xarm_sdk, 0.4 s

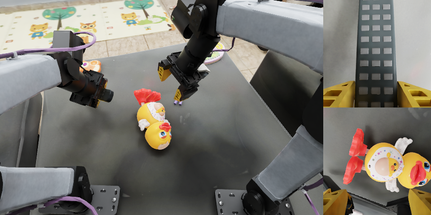R 281 -1 165, 0 37 -93, -79 -57 -23, 62. L 299 230 101, 46 -9 -88, 83 -30 46, 40. Camera -70 26 551, 58 0 -81, 3 -100 2
right.set_servo_cartesian([281.0, -1.0, 164.8, -166.4, 17.1, -49.8])
right.set_gripper_position(564)
left.set_servo_cartesian([298.6, 229.7, 100.8, 152.3, -3.9, 72.0])
left.set_gripper_position(362)

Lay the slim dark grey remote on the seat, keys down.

right.set_servo_cartesian([347.2, 27.5, 159.0, -147.3, 30.0, -41.0])
right.set_gripper_position(572)
left.set_servo_cartesian([359.3, 189.7, 143.8, 133.9, 14.4, 68.1])
left.set_gripper_position(0)
